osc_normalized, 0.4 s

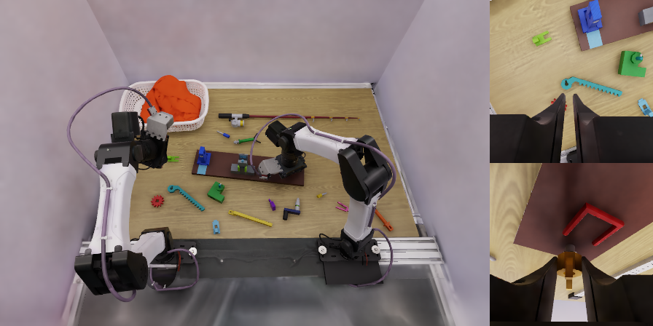R 301 -158 41, 4 -10 -99, 91 40 0, 27. L 250 293 211, 59 -26 -77, -40 -92 0, 10. Camera -183 49 938, 49 -1 -87, -1 -100 1

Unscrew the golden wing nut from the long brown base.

[-0.003, -0.007, 0.003, -0.003, -0.013, 0.415, 1.00, 0.000, 0.000, 0.000, 0.000, 0.000, 0.000, 0.76]
